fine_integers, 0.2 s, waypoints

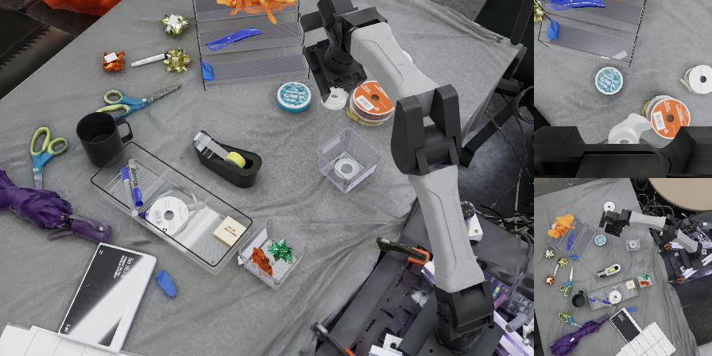R 443 -290 129, 32 -21 -93, -52 -85 2, 47. Camera 55 479 1151, 32 -43 -85, -80 -59 0
44338,-28979,12941,28599,-8014,5572,4722

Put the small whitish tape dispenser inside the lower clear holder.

40556,-26137,13609,29766,-5952,4711,4161
